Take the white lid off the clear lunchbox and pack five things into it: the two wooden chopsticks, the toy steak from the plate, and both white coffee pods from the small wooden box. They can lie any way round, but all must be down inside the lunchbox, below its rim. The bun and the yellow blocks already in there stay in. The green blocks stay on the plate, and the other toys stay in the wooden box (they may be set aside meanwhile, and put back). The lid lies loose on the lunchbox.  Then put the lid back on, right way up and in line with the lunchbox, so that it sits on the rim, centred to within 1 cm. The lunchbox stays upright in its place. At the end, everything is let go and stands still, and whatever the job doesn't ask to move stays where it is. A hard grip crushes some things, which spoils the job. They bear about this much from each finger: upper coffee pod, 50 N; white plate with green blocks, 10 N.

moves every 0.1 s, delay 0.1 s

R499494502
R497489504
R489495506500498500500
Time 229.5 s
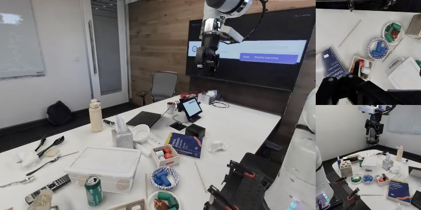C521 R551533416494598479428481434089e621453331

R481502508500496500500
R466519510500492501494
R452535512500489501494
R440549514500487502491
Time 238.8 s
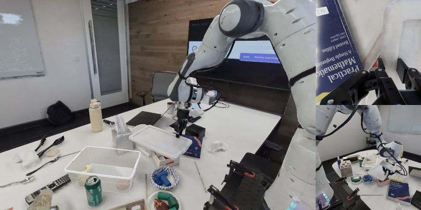C521 R540629458489599487439483423025e574481389

R562491546499512503490
R561492549499512503490
R558499549499512504490
R555506549498512504490
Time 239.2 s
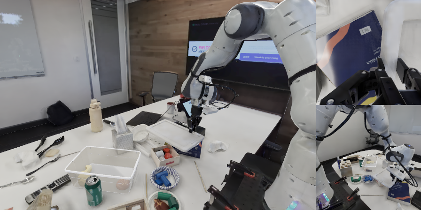C521 R562628472487599491427484434025e582482395

R544521541498509504490
R533533534498505503490
R516547523498501503490
R504556516498499503490
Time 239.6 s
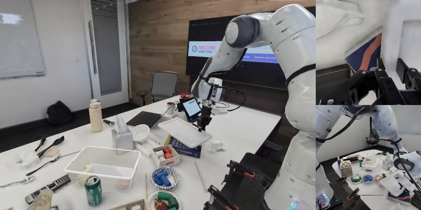C521 R577636482485599492420483442025e586490403

R494552512499498503490
R491545512500497503490
R491532512501497503490
R491521512501498504490
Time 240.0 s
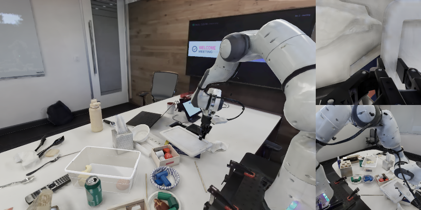C521 R578652482486599490420483442025e586501409

R492508512501498504490
R493500511501498504490
R494499509501498504490
R494499507500498504490
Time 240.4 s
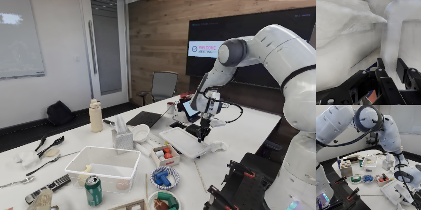C521 R577654483486599491420483442025e586504410

R494499506500498504515
R494499505500497503515
R495499504500498503515
R496499501499498502508
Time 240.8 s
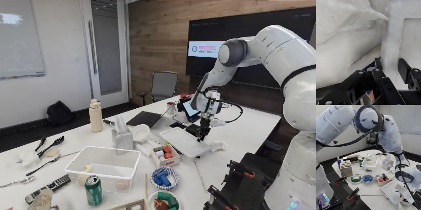C521 R576654485484598492421482441040e587505411

R497499500
R499498499
R499498499
R500499498
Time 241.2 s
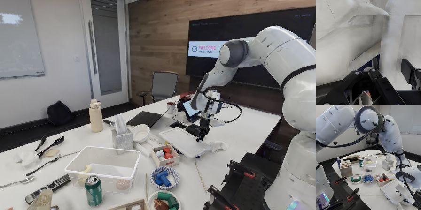C521 R575654485483598491422480440040e588505411

R501499499
R501499499
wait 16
R501490499
R502482499
R499475494
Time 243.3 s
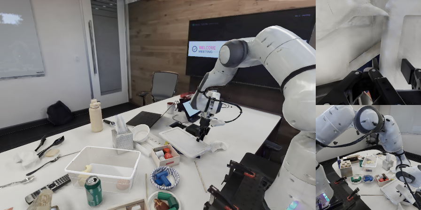C521 R576653486483598490422480440040e588504410

R497471489500502500500
R488474475500504499500
R481478463500506498500
R469486447501508496500
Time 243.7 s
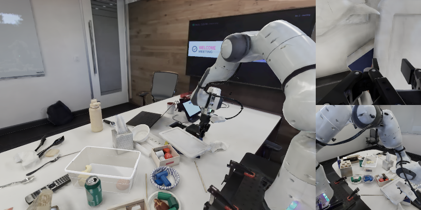C521 R574646482482598490422480441040e586498407

R460491436502509496500
R453494428503511496500
R451494423503512496500
R453493423503512496495
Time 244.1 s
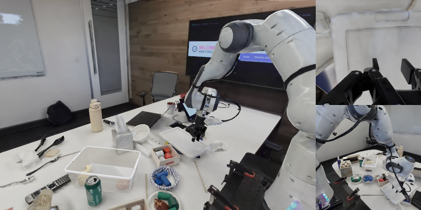C521 R560645464485599491417483447040e579490400

R455492424503512496495
R457491425503512496500
R457491427503513496500
R458491428503513496500
